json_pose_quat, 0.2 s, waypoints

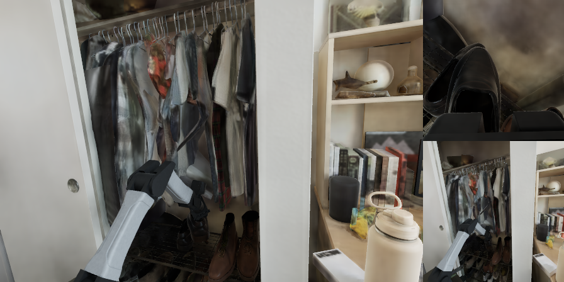R 578 157 -47, 66 46 -59, 72 -61 33, 5. Camera -111 -440 492, 79 59 -18, 59 -80 -6
{"arm": {"position": [0.578, 0.157, -0.047], "rotation": [0.044, -0.776, -0.439, -0.452], "gripper": 0.005}}

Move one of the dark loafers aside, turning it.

{"arm": {"position": [0.549, 0.162, -0.025], "rotation": [0.092, -0.701, -0.538, -0.459], "gripper": 0.000}}
